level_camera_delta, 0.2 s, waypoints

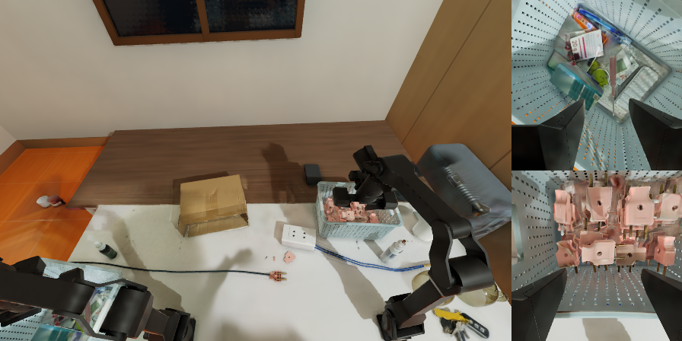R 321 659 401, -2 99 12, 100 3 -8, 68. L -527 606 108, -20 98 2, 87 17 46, 40. Camera 817, -3 75 66, 100 3 0

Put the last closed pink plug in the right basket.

R500501499500500500501 L500500500500500500499
